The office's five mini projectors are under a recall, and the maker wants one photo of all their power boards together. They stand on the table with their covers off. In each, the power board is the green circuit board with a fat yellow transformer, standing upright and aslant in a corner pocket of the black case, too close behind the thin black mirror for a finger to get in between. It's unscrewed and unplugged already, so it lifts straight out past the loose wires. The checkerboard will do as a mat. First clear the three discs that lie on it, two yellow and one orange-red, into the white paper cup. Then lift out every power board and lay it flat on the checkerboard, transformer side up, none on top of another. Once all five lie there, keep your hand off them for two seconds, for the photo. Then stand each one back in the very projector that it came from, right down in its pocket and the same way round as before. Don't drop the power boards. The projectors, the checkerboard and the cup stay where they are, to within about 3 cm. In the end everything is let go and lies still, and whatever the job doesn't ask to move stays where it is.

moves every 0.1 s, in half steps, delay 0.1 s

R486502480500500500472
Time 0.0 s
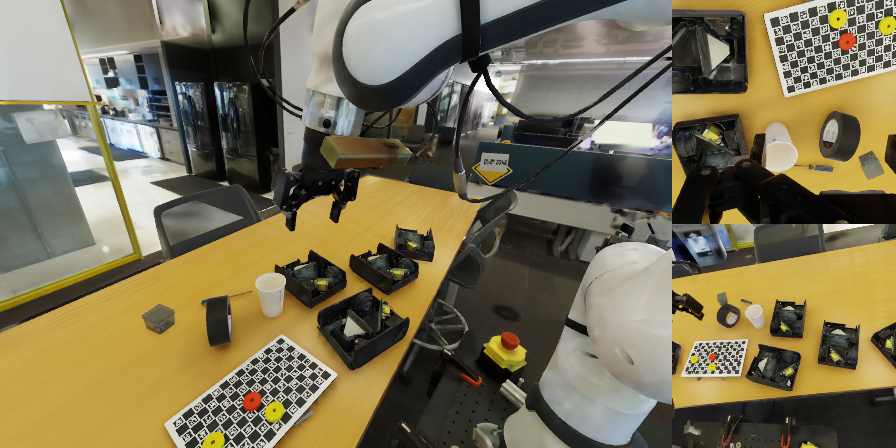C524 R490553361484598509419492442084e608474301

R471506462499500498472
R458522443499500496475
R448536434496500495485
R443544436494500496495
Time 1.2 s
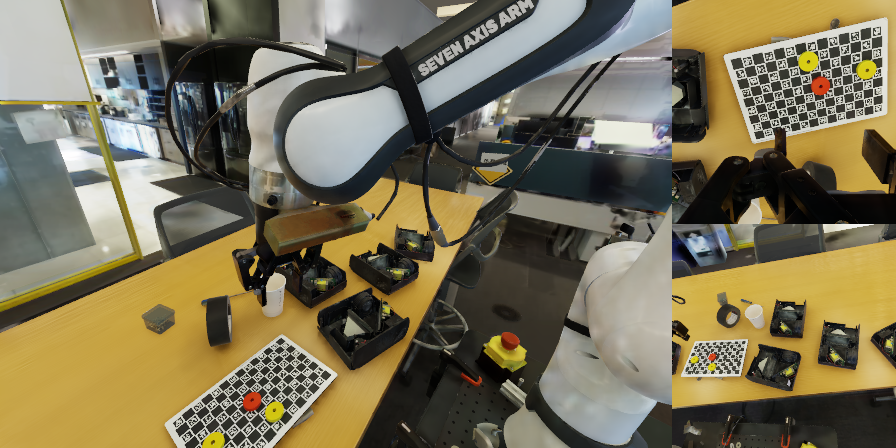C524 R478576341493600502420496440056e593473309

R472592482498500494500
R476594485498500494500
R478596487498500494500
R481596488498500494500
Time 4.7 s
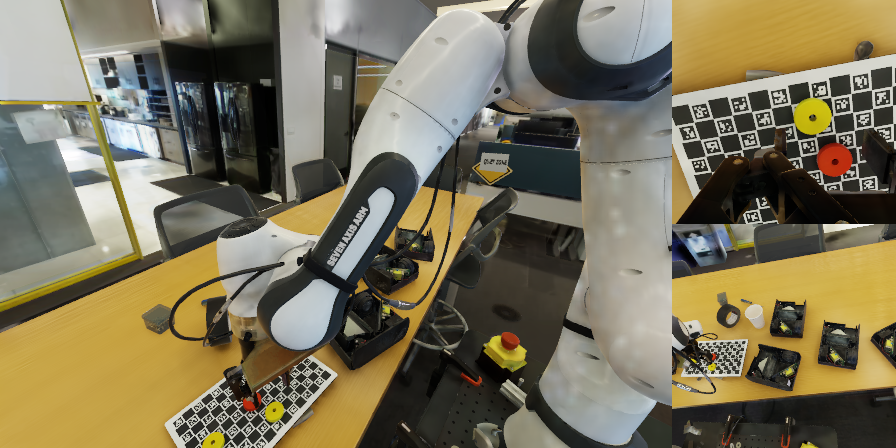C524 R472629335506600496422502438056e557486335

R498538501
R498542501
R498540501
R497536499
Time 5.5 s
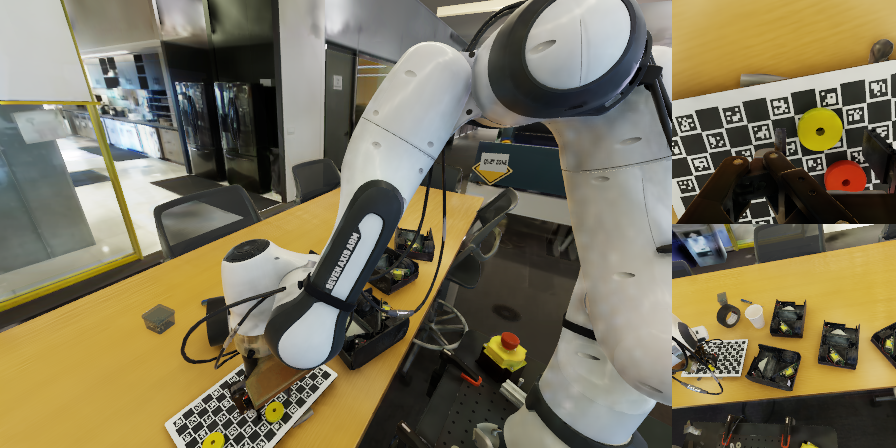C524 R472639336506600496422502437056e551490338

R499512498
R502512499
R504514499
R504512499
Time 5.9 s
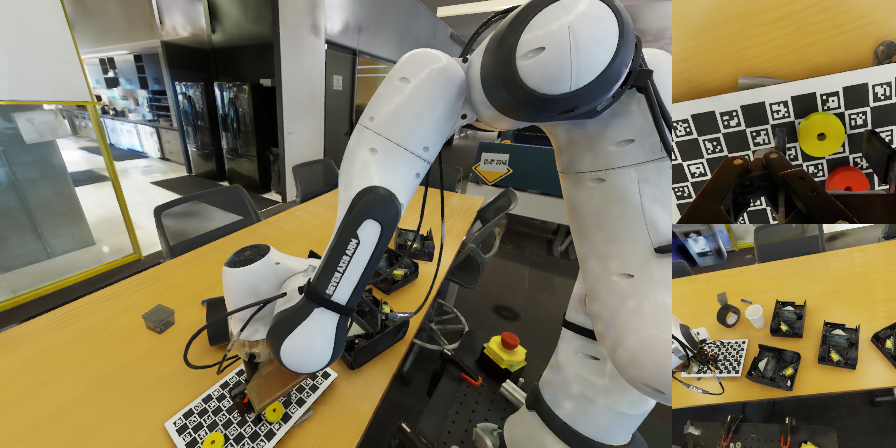C524 R473641335506600496422502437056e550491339

R504512499
R504508499
R502504499
hold
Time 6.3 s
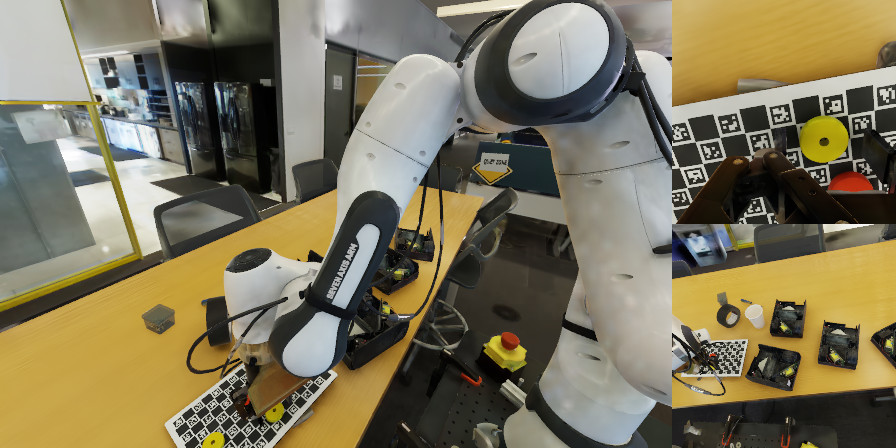C524 R473643335506600496422502437056e549492339

hold
hold
R502498499498500501460
R502498499498500501460
R502498499498500501460
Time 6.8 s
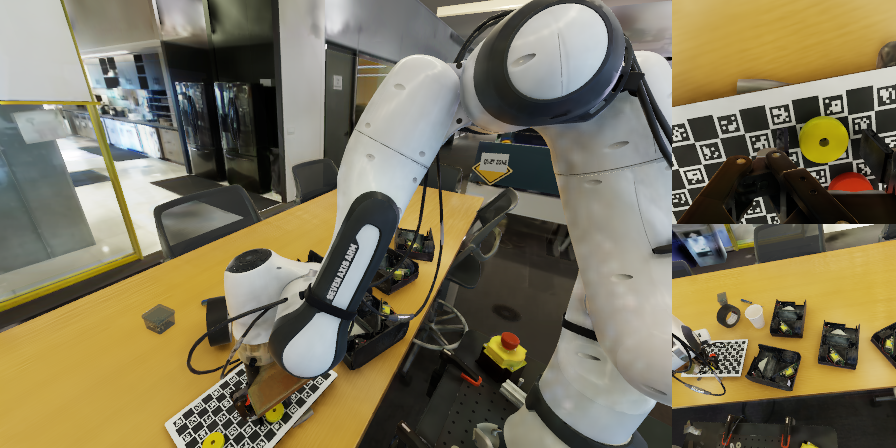C524 R473643335506600496422502437049e549492339

R502498499499500498460
R504500499499500498465
R504500499499500498465
R504500499499500498465
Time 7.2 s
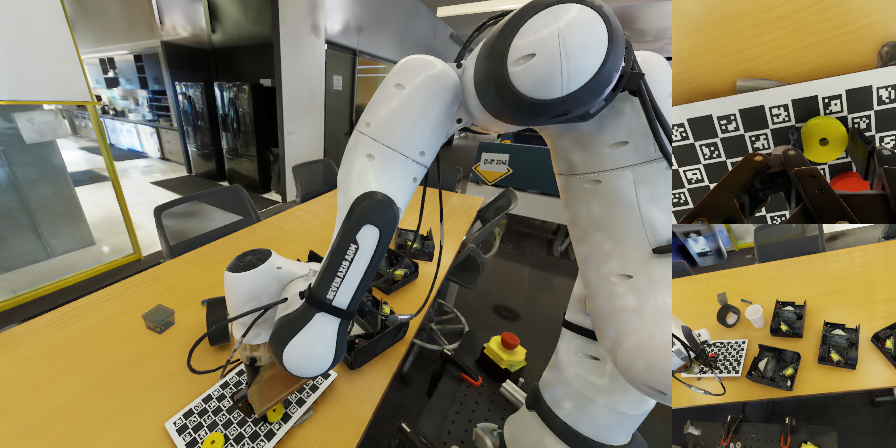C524 R473643335506600496422502437036e549492339

R504500499
R504500499
R504500499
R504500499
R504490499
R504480499
R503442508
R499402515
R493376545501498502490
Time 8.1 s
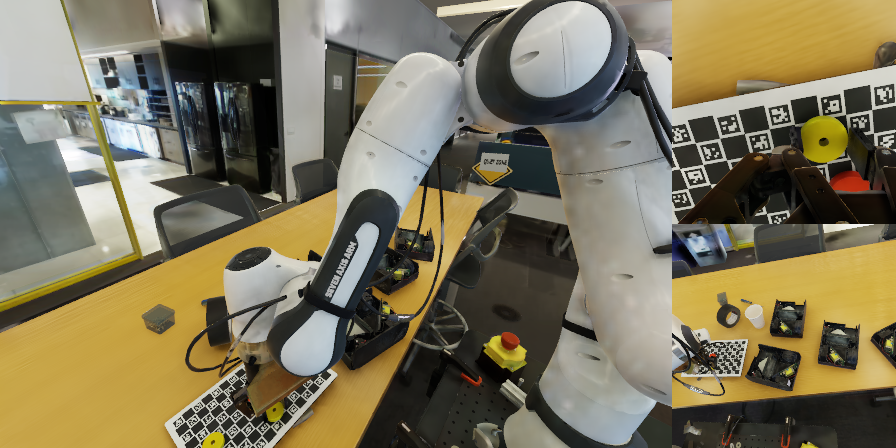C524 R473641335506600495421502438036e550491339

R489366574
R490388591
R491412593503498501490
R489434587
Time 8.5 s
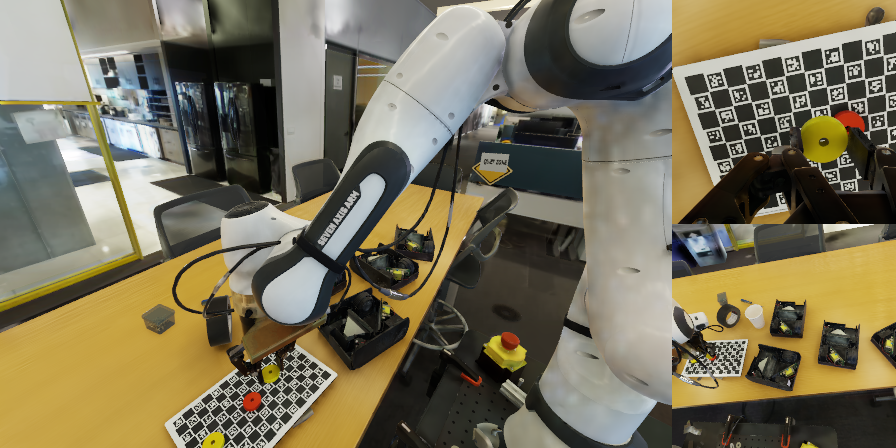C524 R470624346504600496421501439036e559485337

R487450581501496502490
R484458585
R483462589
R480466592
